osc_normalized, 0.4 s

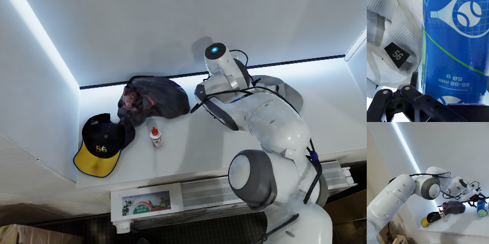R 790 -56 28, 11 -29 -95, -34 89 -31, 87. Camera 178 139 985, 45 0 -89, -1 -100 -1

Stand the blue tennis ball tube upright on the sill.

[0.000, 0.000, 0.000, 0.000, 0.000, 0.000, -1.00]
